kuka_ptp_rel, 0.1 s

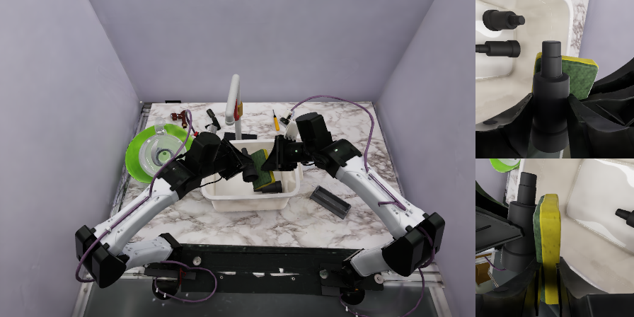R joints 36 85 83 -40 -27 32, 254 1 272, 25 76 -59, 38 -64 -66, 13. L joints -36 63 60 -28 3 -70, 260 69 271, 66 -54 -53, 19 -56 81, 37. Camera -162 30 974, 53 8 -85, 10 -99 -3

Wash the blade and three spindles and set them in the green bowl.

R: PTP_REL {A1 -0.43, A2 1.27, A3 1.45, A4 -0.40, A5 -0.48, A6 -0.46}
R: GRIP(0.0)
L: PTP_REL {A1 0.22, A2 -0.01, A3 -0.11, A4 0.03, A5 0.93, A6 0.28}
L: GRIP(0.0)
